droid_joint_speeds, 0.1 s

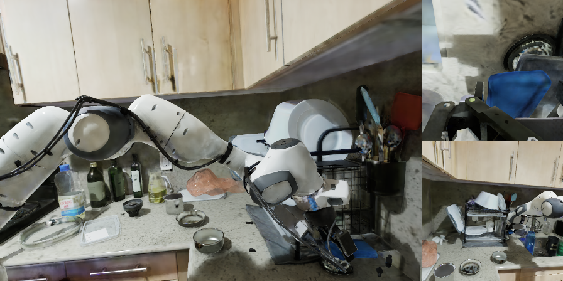R joints -26 48 -11 -79 18 151 -11, 703 -466 82, 39 -21 -90, 56 83 5, 84. Camera 80 -650 467, 69 72 -11, 71 -70 -7

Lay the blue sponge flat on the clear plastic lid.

[0.00, 0.00, 0.00, 0.00, 0.00, 0.00, 0.00, 0.51]
